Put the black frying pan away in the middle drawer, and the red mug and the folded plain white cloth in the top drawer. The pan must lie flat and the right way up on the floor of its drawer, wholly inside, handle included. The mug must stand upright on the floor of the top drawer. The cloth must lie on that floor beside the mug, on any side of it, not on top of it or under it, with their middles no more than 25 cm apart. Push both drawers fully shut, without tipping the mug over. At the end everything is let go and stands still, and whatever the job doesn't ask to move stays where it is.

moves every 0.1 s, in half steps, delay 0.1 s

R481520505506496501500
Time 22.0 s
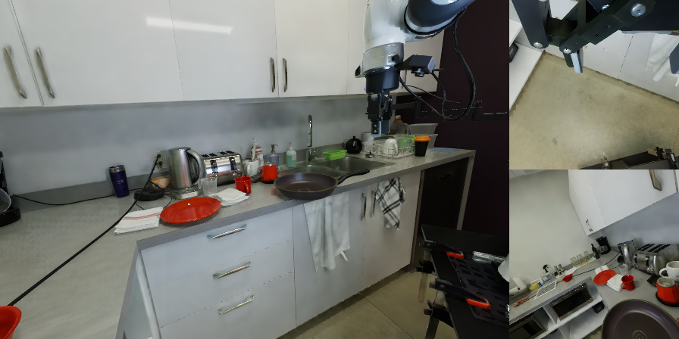C514 R586522389502600497431499427088e692453339

R462540511512492500500
R445562517516488500492
R439574520520486499492
R434578521520486499493
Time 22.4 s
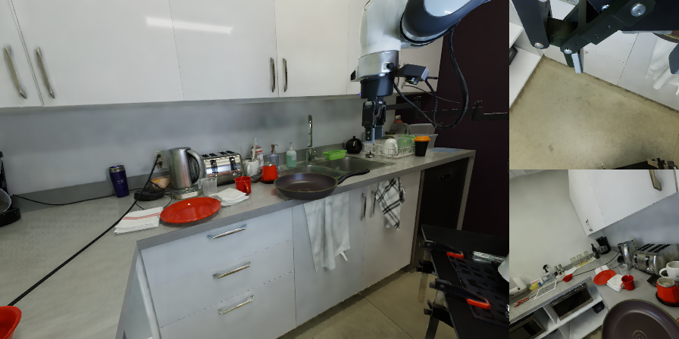C514 R580527391501600502434502425083e689452340

R451558515516490498500
R451554515516490498494
R447554517518490500494
R439562520520490501495
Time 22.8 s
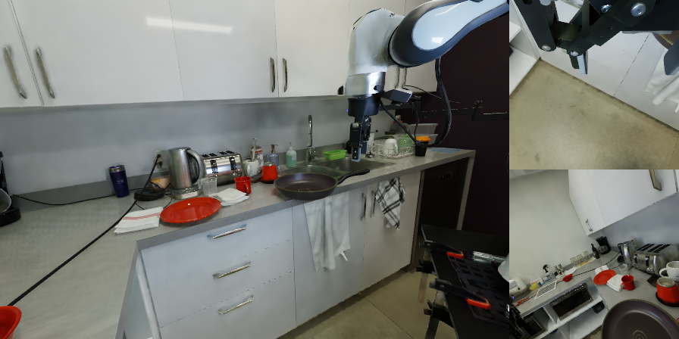C514 R572537394501599510439508421076e682450343

R452552513516492500500
R449556515516492498495
R445558519518492500495
R438564522522492501495
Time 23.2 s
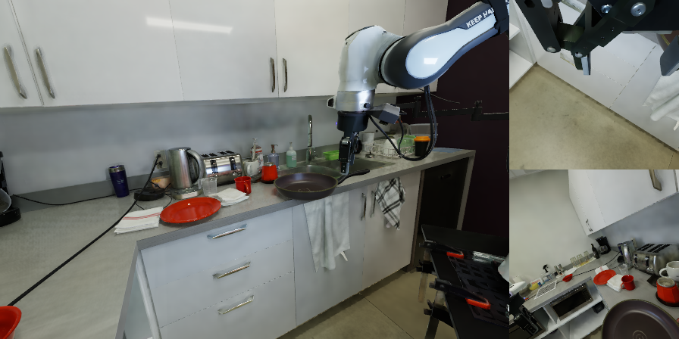C514 R564545396499598519444515419071e674449346

R451554517516494500500
R449558519516492500494
R444558523518492500495
R436562525520490501495
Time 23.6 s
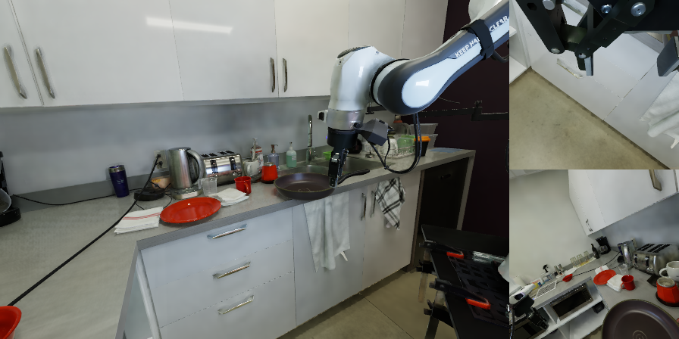C514 R558553397498597526448521417068e667449349

R447552519516492500500
R443554520514492500495
R436554525516490502495
R429560529520488503500
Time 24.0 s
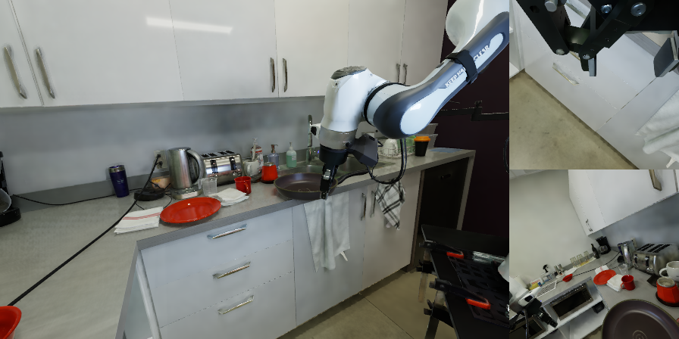C514 R551562400496594535453529417062e658449354

R440552522514492502500
R438556522514490502500
R434558525516488502500
R427564530520486503500
